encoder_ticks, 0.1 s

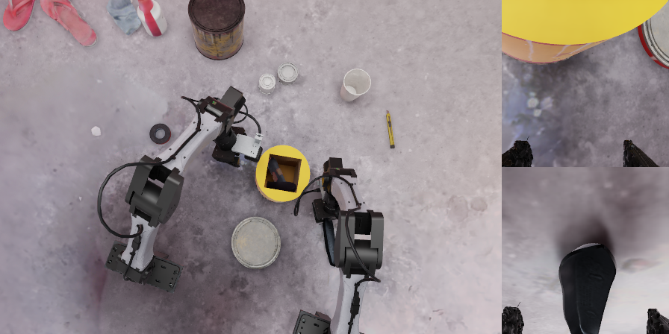R joints 17 151 94 -60 5 -10, 313 -197 56, -41 -21 -89, 47 -88 0, 62. L joints -10 133 102 -67 26 77, 384 136 207, -22 -40 -89, -97 -2 25, 47. Camera 235 35 1291, 12 5 -99, 34 -94 -1
2246,3765,3115,1369,2101,1933,62,1930,3566,3203,1284,2341,2922,47

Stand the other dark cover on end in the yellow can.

2246,3765,3115,1369,2101,1933,62,2012,3506,3087,1402,2251,2988,46
